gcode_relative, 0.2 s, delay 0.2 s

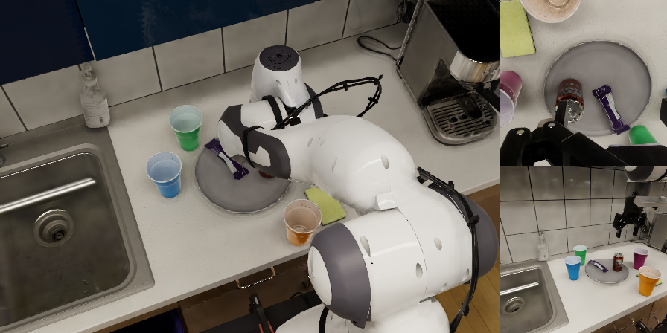R 448 -32 385, 9 1 -100, 8 100 2, 86. Camera -188 245 1427, 50 -19 -85, -35 -94 0

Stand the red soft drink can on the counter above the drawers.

G91 G1 X17.9 Y-9.7 Z-21.3 A-0.1 B1.2 C-0.3 S86.4
